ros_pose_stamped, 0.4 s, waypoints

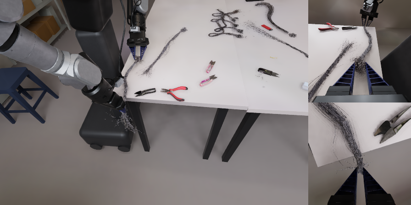R 107 -343 -40, 19 30 -94, 94 -32 9, 18. L 131 -28 25, 5 -85 -53, -100 -6 0, 33. Camera 365 -774 552, -15 63 -76, 99 12 -10
right_pose: {position: {x: 0.1068, y: -0.3434, z: -0.0397}, orientation: {x: -0.795, y: -0.580, z: -0.168, w: 0.065}}
right_gripper: {position: 0.0183}
left_pose: {position: {x: 0.1312, y: -0.0277, z: 0.0253}, orientation: {x: 0.635, y: -0.600, z: 0.353, w: 0.334}}
left_gripper: {position: 0.0327}

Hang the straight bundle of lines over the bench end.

right_pose: {position: {x: 0.1072, y: -0.3432, z: -0.0389}, orientation: {x: -0.794, y: -0.580, z: -0.167, w: 0.063}}
right_gripper: {position: 0.0165}
left_pose: {position: {x: 0.1312, y: -0.0277, z: 0.0253}, orientation: {x: 0.635, y: -0.600, z: 0.353, w: 0.335}}
left_gripper: {position: 0.0278}
